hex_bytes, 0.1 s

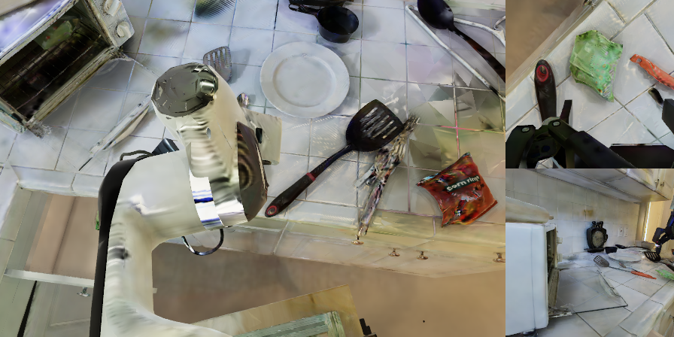R -23 647 238, 14 98 11, -64 0 77, 86. Camera 755, 0 94 34, 100 0 0

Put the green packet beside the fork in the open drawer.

8008008007FA808804032
